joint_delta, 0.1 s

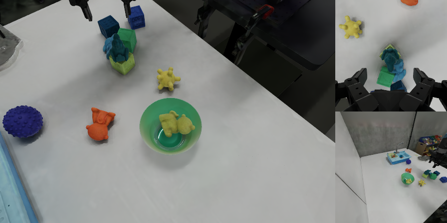R joints -209 -70 113 -132 -90 -86, 533 -137 202, 0 0 -100, 84 -54 0, 82. Camera 713 280 533, -31 -33 -89, -75 66 1

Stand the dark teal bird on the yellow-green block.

done
